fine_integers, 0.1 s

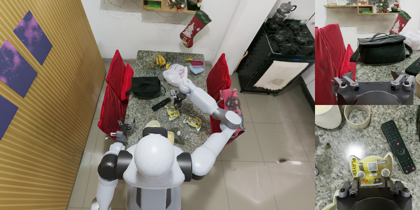R 521 -156 116, 2 15 -99, 98 19 5, 48. L 424 211 118, 96 -14 -26, -15 -99 -2, 90. Camera -154 -4 1306, 50 -1 -86, 2 -100 2
52099,-15591,11585,-19409,-23660,-1941,4777,42444,21059,11803,24246,-2016,18658,8980

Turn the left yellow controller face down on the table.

52939,-15135,10784,-19158,-24425,-937,4630,42444,21059,11803,24247,-2016,18658,8980
